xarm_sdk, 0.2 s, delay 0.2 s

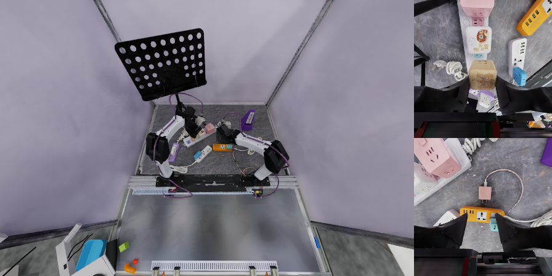R 296 -89 97, 58 5 -81, 5 -100 -3, 74. L 333 146 128, 14 -32 -94, -83 -55 6, 58. Camera -151 35 941, 48 0 -88, 0 -100 -1
right.set_servo_cartesian([296.4, -88.5, 97.4, -178.1, -35.5, 1.5])
right.set_gripper_position(709)
left.set_servo_cartesian([332.7, 146.2, 128.5, 176.4, -20.2, -55.5])
left.set_gripper_position(550)

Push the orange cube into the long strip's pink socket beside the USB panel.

right.set_servo_cartesian([310.6, -92.5, 83.2, -179.0, -30.6, 0.1])
right.set_gripper_position(698)
left.set_servo_cartesian([336.0, 155.5, 116.8, 180.4, -21.1, -57.3])
left.set_gripper_position(414)
